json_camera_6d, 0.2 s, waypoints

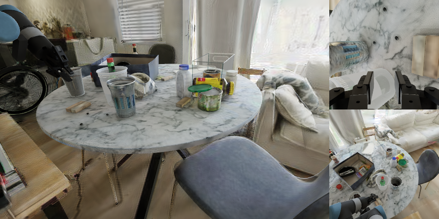R -357 -128 593, 68 73 6, -62 53 59, 26. Camera 273, -5 -89 -46
{"arm": {"position": [-0.357, -0.128, 0.593], "rotation": [-0.396, 0.437, -0.808, -0.616, 0.526, 0.586], "gripper": 0.026}}

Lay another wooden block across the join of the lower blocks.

{"arm": {"position": [-0.285, -0.180, 0.547], "rotation": [-0.254, 0.374, -0.892, -0.691, 0.575, 0.438], "gripper": 0.031}}
